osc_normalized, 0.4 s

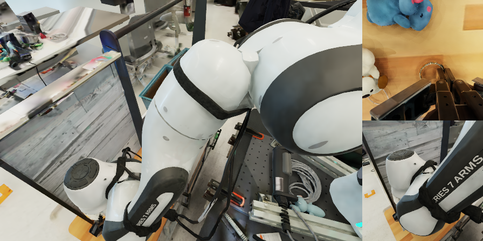R 595 367 128, 7 6 -100, -10 99 5, 7. Camera 313 379 807, 35 -57 -74, -85 -53 0

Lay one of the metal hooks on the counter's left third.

[0.001, -0.001, -0.004, 0.004, -0.006, -0.003, 0.49]
